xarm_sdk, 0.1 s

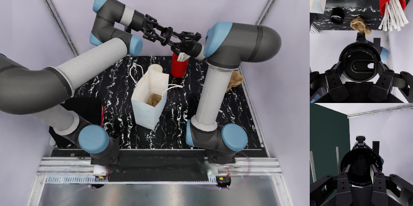R 419 -44 396, 0 87 49, -1 49 -87, 37. L 417 1 421, -1 -86 -50, 100 -1 0, 65. Camera -263 40 941, 52 0 -86, -1 -100 0
right.set_servo_cartesian([418.6, -43.8, 395.8, -60.4, 0.3, 0.4])
right.set_gripper_position(368)
left.set_servo_cartesian([417.0, 1.1, 421.0, -179.9, 59.7, 89.7])
left.set_gripper_position(649)

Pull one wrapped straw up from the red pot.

right.set_servo_cartesian([433.4, -68.8, 385.2, -69.2, 7.0, 7.1])
left.set_servo_cartesian([417.4, 20.1, 422.6, -189.4, 54.5, 71.7])
left.set_gripper_position(548)
